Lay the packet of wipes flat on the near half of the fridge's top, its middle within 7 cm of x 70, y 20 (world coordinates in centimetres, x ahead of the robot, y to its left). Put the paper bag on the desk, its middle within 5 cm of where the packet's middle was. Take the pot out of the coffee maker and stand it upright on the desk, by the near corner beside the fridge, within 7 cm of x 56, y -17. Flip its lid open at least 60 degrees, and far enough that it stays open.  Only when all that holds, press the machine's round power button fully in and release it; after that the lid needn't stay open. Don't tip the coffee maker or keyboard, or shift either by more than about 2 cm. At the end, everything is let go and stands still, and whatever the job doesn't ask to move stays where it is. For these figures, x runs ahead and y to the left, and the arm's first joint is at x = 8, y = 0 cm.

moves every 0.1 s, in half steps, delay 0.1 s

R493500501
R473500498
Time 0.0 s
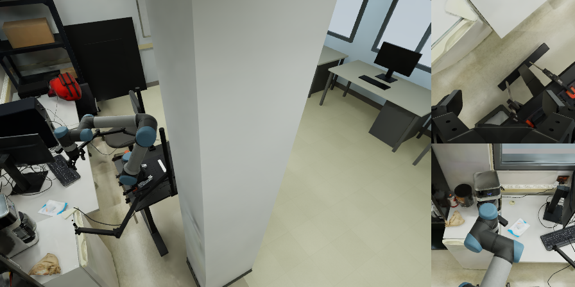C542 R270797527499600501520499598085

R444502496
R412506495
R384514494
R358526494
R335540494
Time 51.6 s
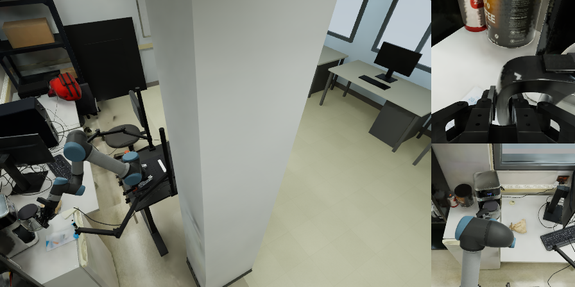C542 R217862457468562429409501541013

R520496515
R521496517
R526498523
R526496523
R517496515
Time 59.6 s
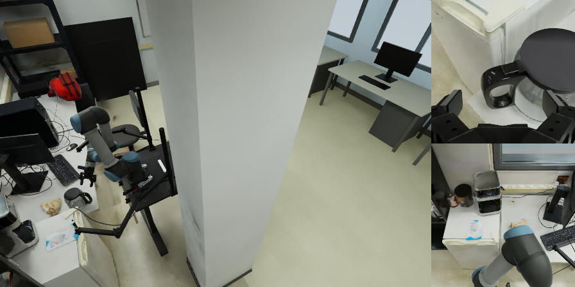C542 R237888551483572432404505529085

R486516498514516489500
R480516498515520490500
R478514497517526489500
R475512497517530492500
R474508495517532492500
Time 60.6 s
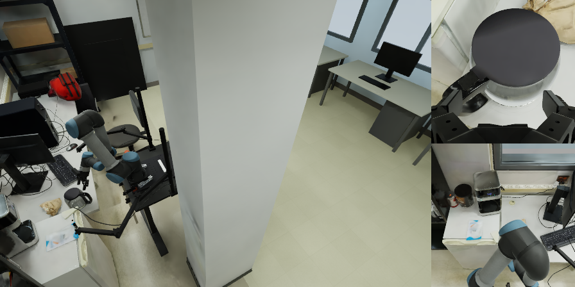C542 R226889550466585460427503568085

R479486489504528505500
R481486489502524506500
R488490491501520504500
R493494495498512501500
hold
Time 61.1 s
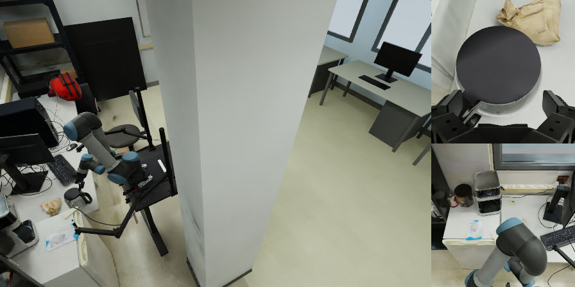C542 R222886548456584468441500580085

hold
hold
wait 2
R500512500
R502524499
R502528499
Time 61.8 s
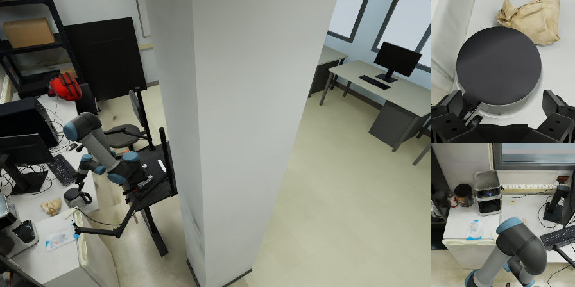C542 R222888548457584467441501581085

R500524500
R498522501
R498520501
R498518501
R497510500498492504500
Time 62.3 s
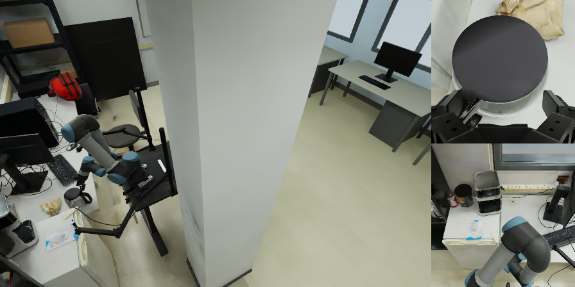C542 R222893547457584467441501580085

R495506497497484505500
R492500493495476509500
R491500492493474508500
R494500492492472509500
R494498492491472507500
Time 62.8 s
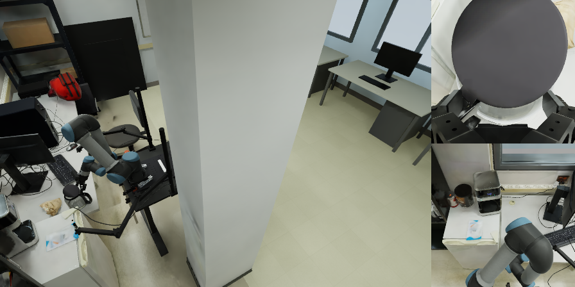C542 R221894546459580457428500569085

R494490499490468510500
R494480505487464510500
R502476509486462511500
R507476509485462510500
R519476511486462508500
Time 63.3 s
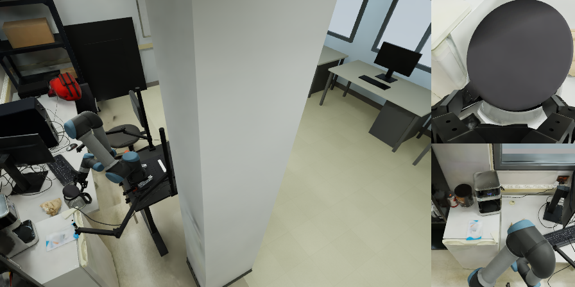C542 R222891546468572439412501547085

R520474512489462509500
R527472515494464505500
R530472515498466504500
R531476514503476500500
R529480511504484502500
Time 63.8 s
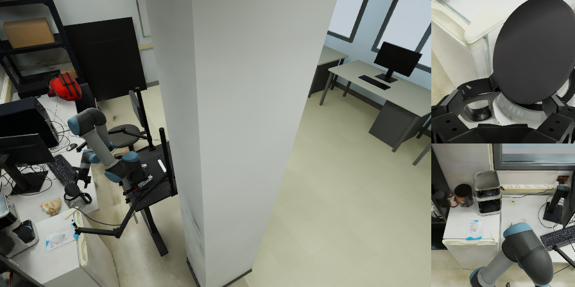C542 R230885548485568429402500521085

R525486509504492499500
R526488507
R528490506504500499500
R521492504
R517494502
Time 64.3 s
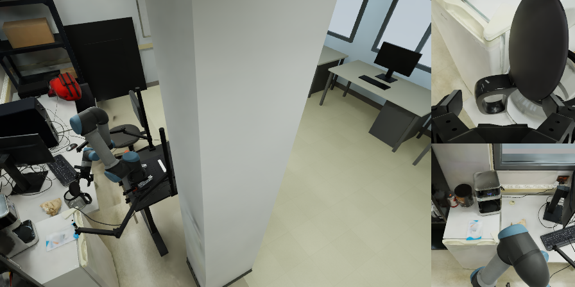C542 R235883549487570430402500518085

R514498502
R509486511
R499474521
R493454536
R493446543
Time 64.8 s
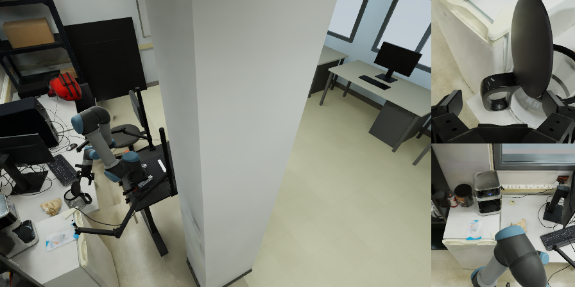C542 R236879552487570430402501518085

R476430541497510502475
R459424535492522506475
R436406535487534510460
R427396539486540511460
R428398538485538510460
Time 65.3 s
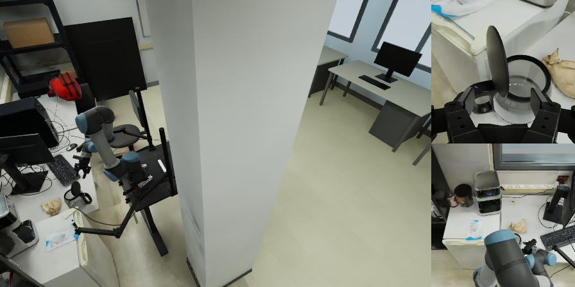C542 R225859561470564429408498538045

R437410534486534508460
R463446521492520506463
R483474511497508502477
R498496504500500500488
R498496504
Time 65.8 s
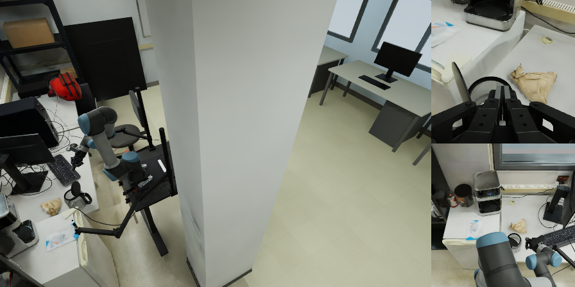C542 R219850564460559430412498548001

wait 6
R499502498
R494504492502500499499
R489508483505498496499
R483512472508498494499
R477514464511498491499
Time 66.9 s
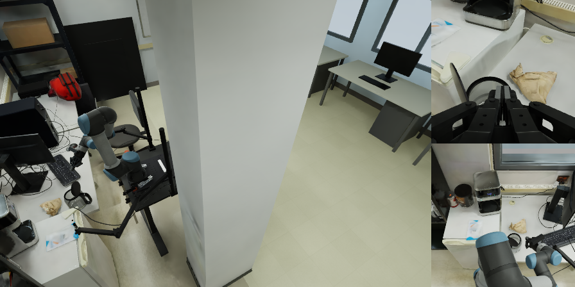C542 R217851562461562432412498548001

R470516455513498490499
R464518447514500489499
R459518438514500489499
R456516428515504490499
R450514417516504495499
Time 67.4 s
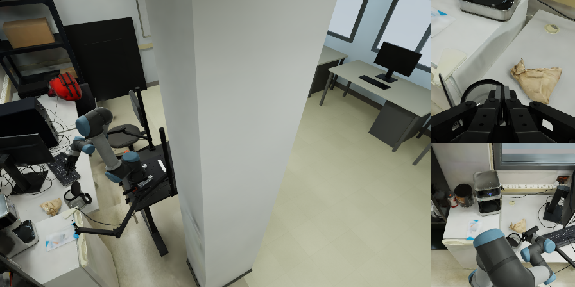C542 R209854550466572439412499548001

R449510405516508498499
R446506395513510500499
R450500384510512503499
R453494375508514507499
R460488364505516509499
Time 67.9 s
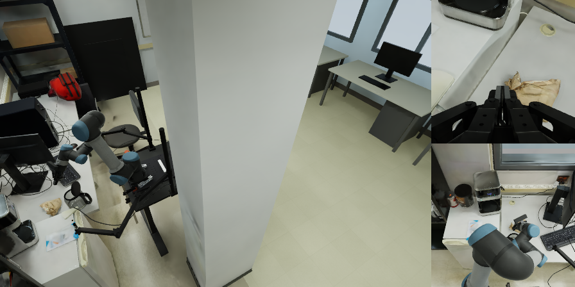C542 R197854527461577449416493555001

R465480355500518513499
R474476350493518513499
R485470347488516514499
R497468347484516515499
R509464349481514515499
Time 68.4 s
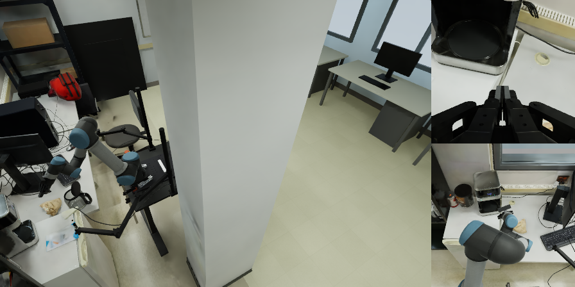C542 R191847494446569452426487566001

R518464357477514516499
R525464366474512513499
R532466379475510510499
R535468392475508507499
R535472409478506507499
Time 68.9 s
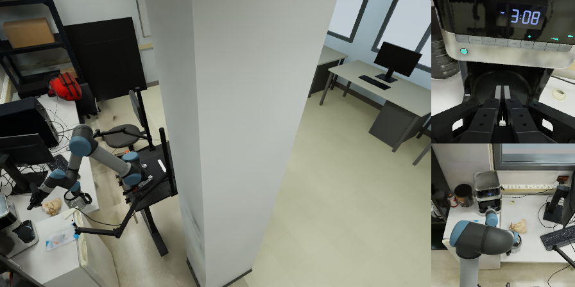C542 R197838465435553446433494574001

R532478427481504505499
R527486446485502504499
R517494466491502502499
R508500484
R503504495
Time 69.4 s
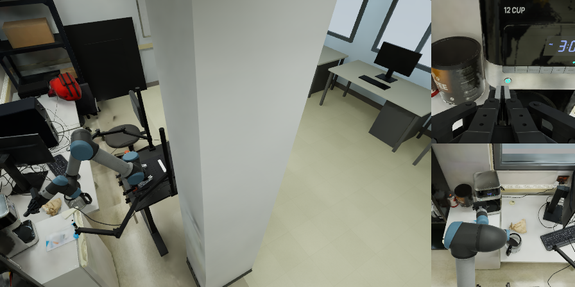C542 R202834454432545442435500576001

R502504499
R502504499
R502506499
R502504499
R502504499
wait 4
R500502500
R498504501
R497504502
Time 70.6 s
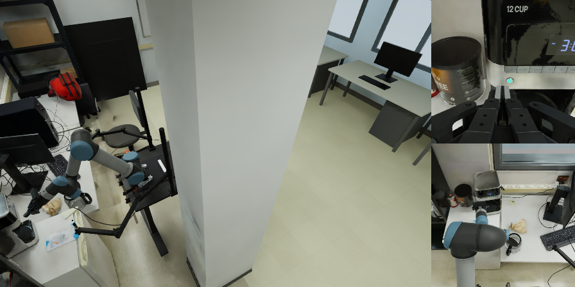C542 R202835454432545442435500576001

R494504502
R494502502
R494502502
R494502502
R494502502
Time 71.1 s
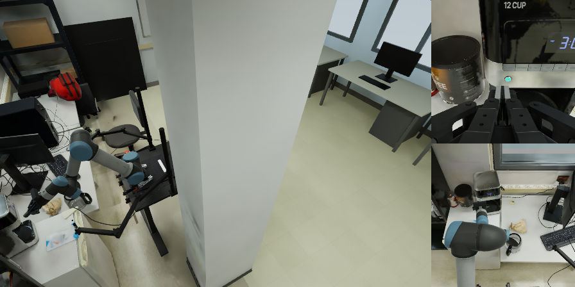C542 R201836454432546443435500576001

R494502502
R492502503
R492502503
R492502503
R494502502
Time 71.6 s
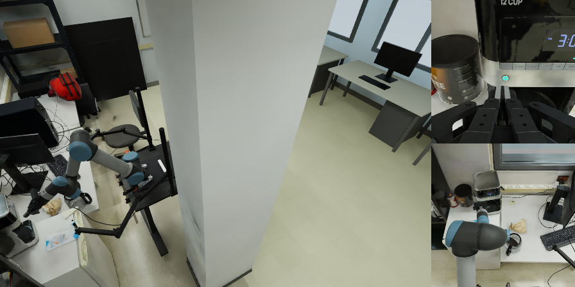C542 R200836454432546443435500576001

R494502502
R494500502
R493500501
R493500498
R493502498
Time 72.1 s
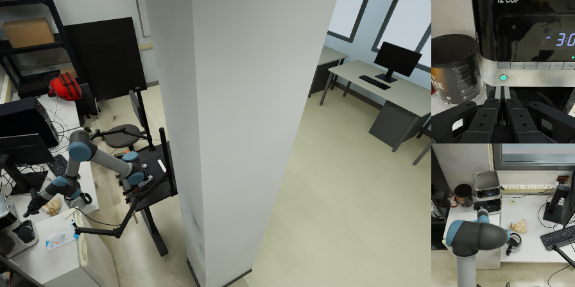C542 R199837454432545443435500576001

R493502498
R493502498
R495502497
R495502497
R495502497
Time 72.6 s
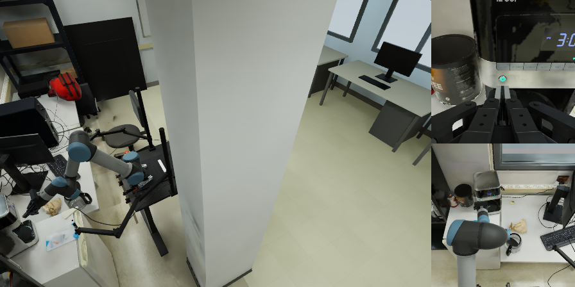C542 R198838454432545443435500576001

R495502497
R495502497
R495502497
R495502497
R495502497
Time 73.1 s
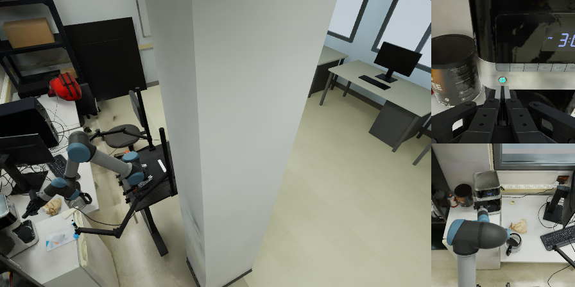C542 R197838453432545442435500576001

R495502497
R495502497
R495502497
R496502495
R496500495
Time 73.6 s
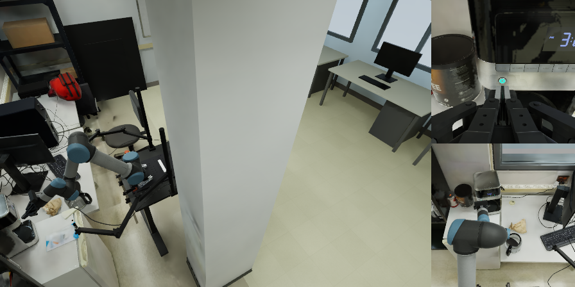C542 R197839453432545442435500576001

R496502495
R495502497
R495502497
R495502497
R495502497
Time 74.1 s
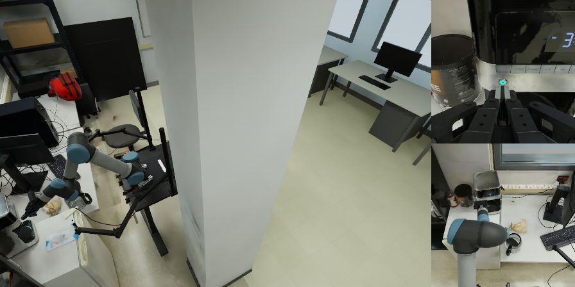C542 R196839452432545442435500576001

R496502498
R496500498
R495502497
R495502497
R495504497
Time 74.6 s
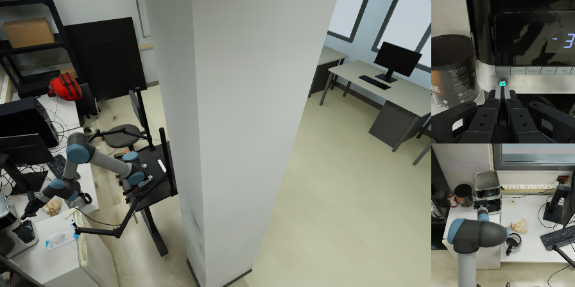C542 R195840451432545442435500576001

R495502497
R495502497
R496502495
R496504495
R500500500
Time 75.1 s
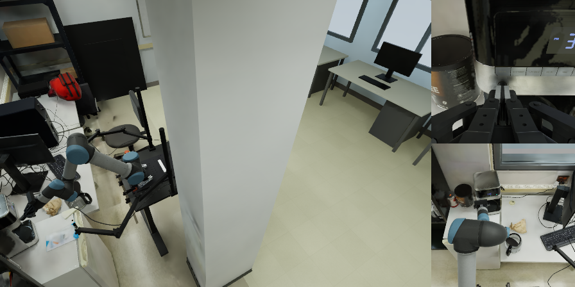C542 R194840450432545442435500576001

R500500500
hold
hold
R508494507
R515490513
R528468523
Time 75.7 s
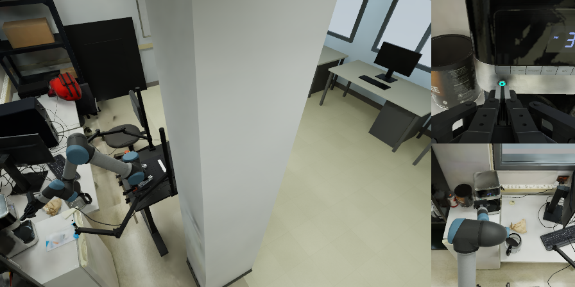C542 R196839452432546443435500576001

R535452531
R545432541500500500540
R550426545500500500540
R548428541500500500540
R543436535498500501540
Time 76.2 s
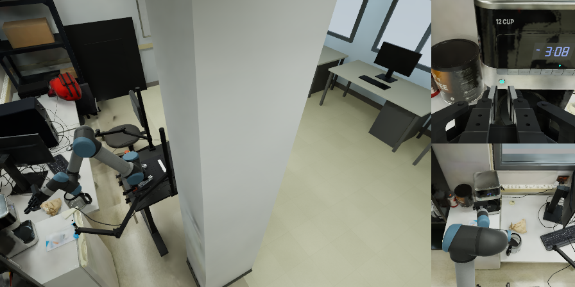C542 R206825460432546443435500576030

R524464522498500501540
R511482511500500500540
R501498502500500500539
R501498502500500500527
R500498500501500502516
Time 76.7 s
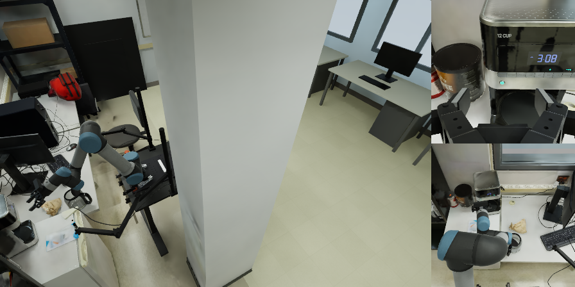C542 R208822462432545442436500576081

hold
hold
hold
hold
hold
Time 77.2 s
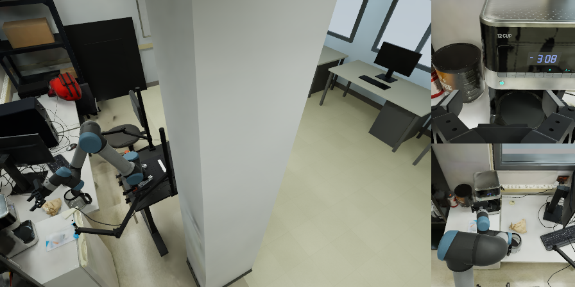C542 R208822462432546443436499576085

hold
hold
hold
hold
hold
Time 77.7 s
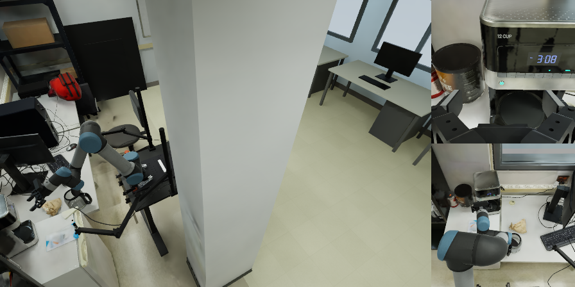C542 R208822462432545443436499576085

hold
hold
hold
hold
hold
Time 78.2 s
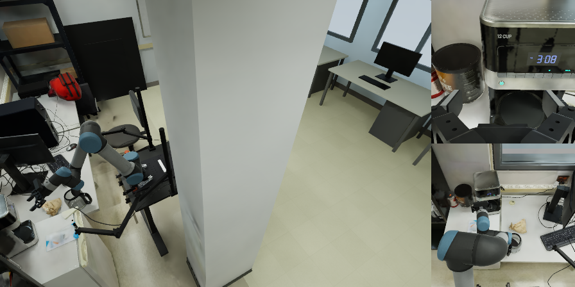C542 R208822462432545443436499576085

done
